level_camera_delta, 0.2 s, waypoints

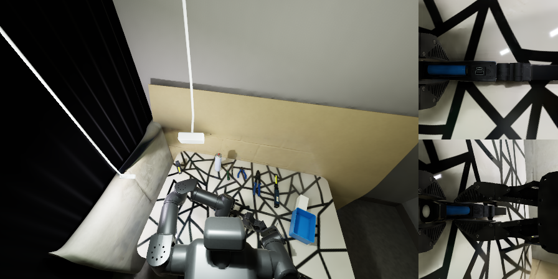R 152 1262 377, -77 50 40, 45 0 89, 35. L 116 1238 396, 5 100 -3, 45 0 89, 27. Camera 1286, 0 75 66, 100 0 0

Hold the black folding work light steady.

R500500500500500500491 L499498500500500500501
